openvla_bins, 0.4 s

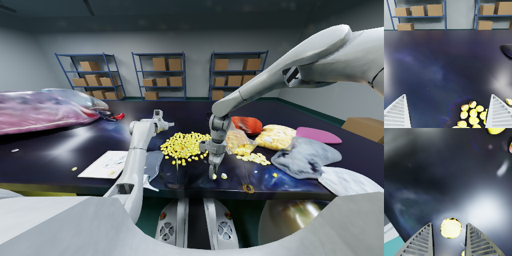R 126 270 633, 1 88 47, 54 -41 74, 49. L -210 -32 851, 0 -9 100, 100 1 0, 119. Base. Camera 566, -1 -88 -48

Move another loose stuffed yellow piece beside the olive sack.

113 94 138 129 111 121 94 128 128 128 128 128 128 252 128 128 128
